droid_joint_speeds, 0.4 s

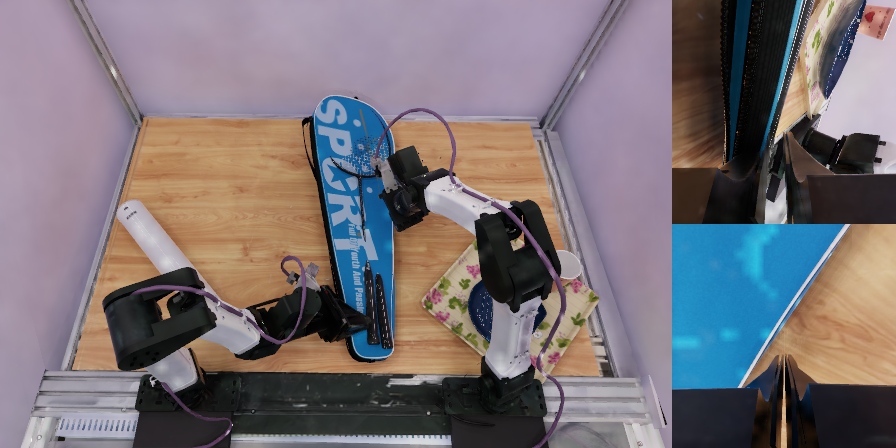R joints 24 113 77 -31 -1 -5, 385 -138 39, 35 16 -92, 47 -88 2, 0. L joints -64 93 19 45 -2 -90, 143 -42 59, 43 -76 -48, 22 -43 88, 9. Camera -162 14 982, 50 0 -86, 1 -100 1

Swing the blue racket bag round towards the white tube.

[0.10, 0.22, 0.34, -0.11, 0.00, 0.00, 1.00, -0.18, 0.02, 0.06, -0.10, -0.40, -0.27, 1.00]
